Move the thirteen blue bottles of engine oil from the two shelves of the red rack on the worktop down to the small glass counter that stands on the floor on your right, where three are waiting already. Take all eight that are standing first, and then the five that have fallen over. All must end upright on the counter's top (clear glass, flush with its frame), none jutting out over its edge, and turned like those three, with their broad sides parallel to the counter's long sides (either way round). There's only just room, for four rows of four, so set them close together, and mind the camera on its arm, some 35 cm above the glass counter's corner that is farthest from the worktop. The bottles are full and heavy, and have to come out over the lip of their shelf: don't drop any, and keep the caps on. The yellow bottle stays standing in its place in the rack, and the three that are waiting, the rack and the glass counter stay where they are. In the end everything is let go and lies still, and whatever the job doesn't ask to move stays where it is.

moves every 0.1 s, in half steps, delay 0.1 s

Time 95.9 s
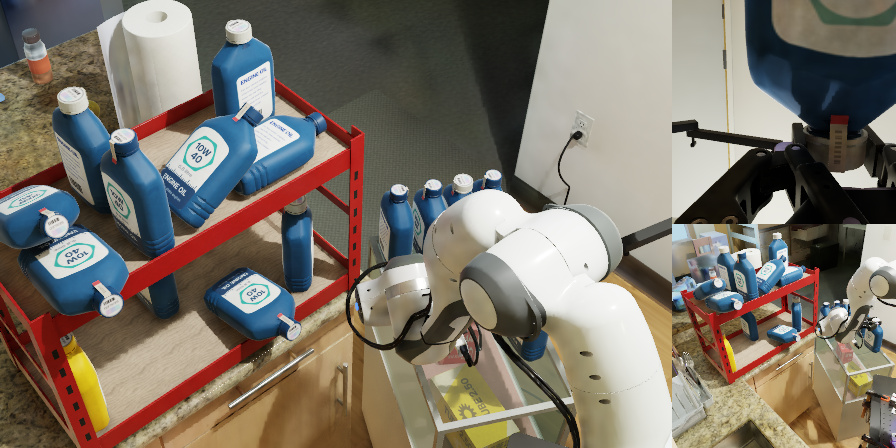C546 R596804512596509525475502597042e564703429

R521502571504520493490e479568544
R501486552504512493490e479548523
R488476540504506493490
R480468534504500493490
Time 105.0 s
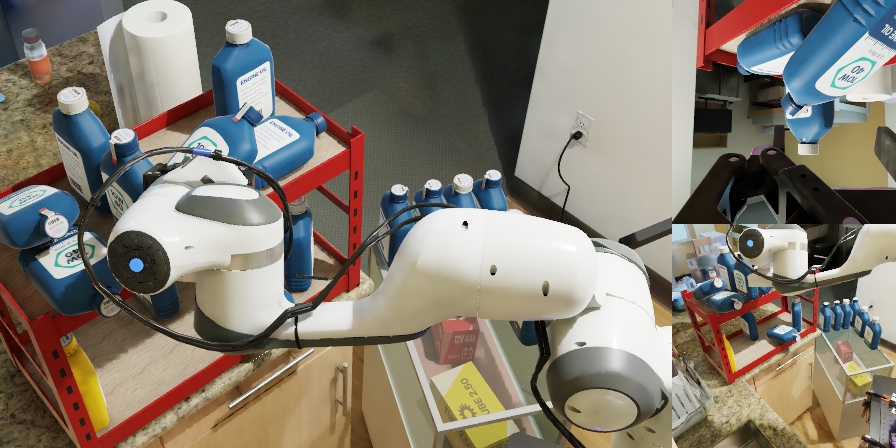C546 R455697471505544590400499506068e568681387

R338440477495452496500
R364456489497462497500e422544517
R388470496497470497500e429542514
R423482506499480498500
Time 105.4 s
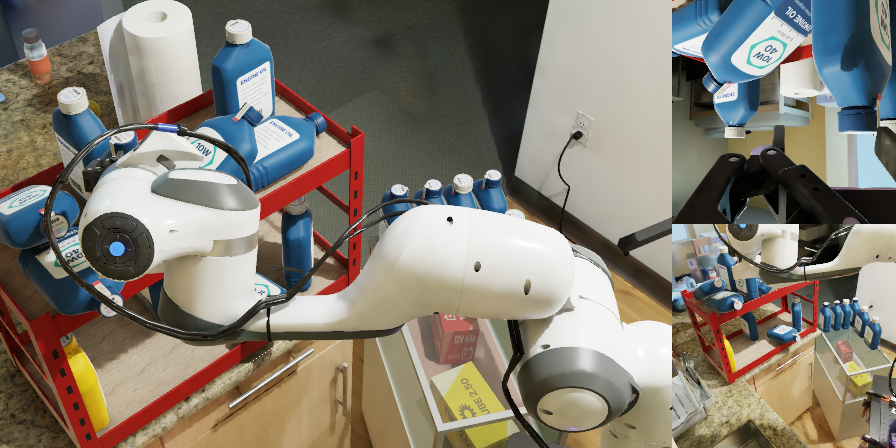C546 R436689465486546588401499485068e561685389

R449486510501486496500
R467490513501490496500
R476492512501492496500
R480494511501494496500
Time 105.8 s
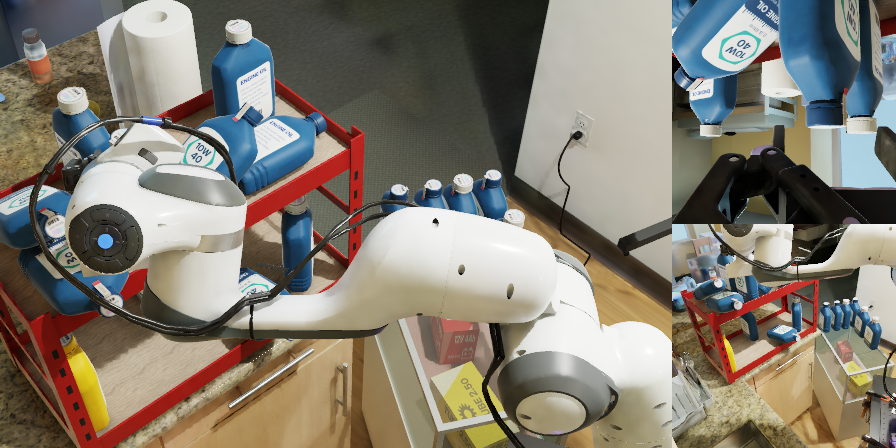C546 R430687465482546587402499480068e557688390

R482494511501494498500
R485498510
R489500507
R494500505
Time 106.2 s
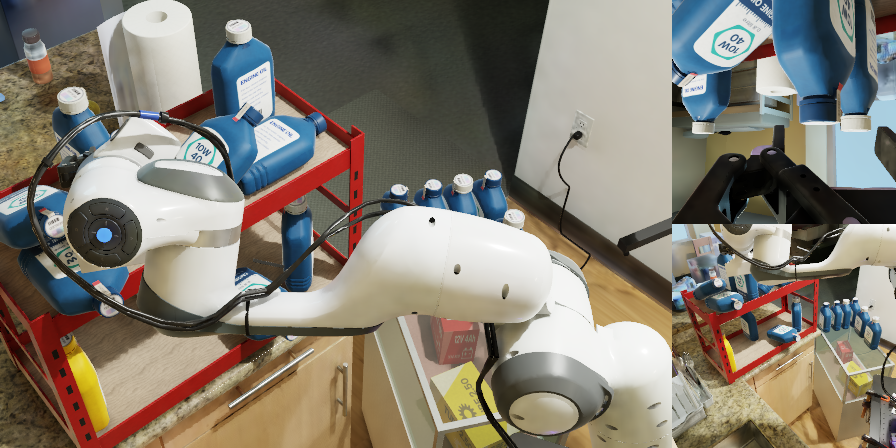C546 R428687466480546587402500478068e556688390

hold
hold
hold
hold
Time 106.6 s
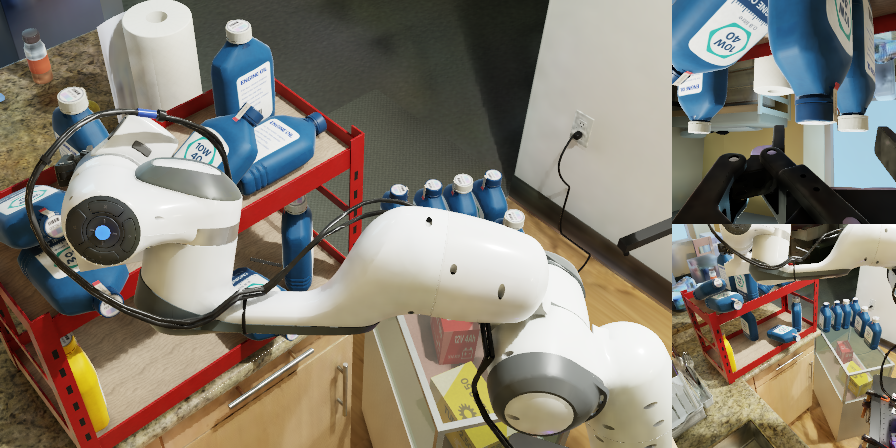C546 R428687467480546587403500478068e555689391

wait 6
R500508515498498499500
R499516533496496499500
R493526552494496498500
R490534568494494498500
R485536564494496498500
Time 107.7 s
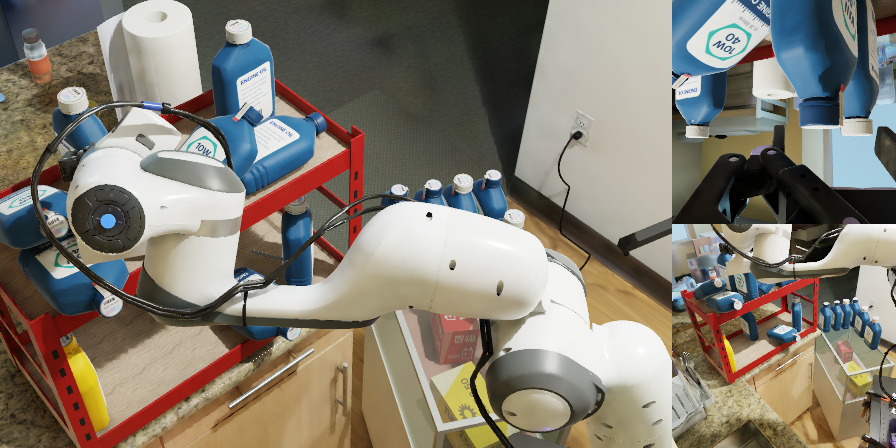C546 R428688471479548585403500477068e555689392

R483534558
R482524539
R481516528
R485508516
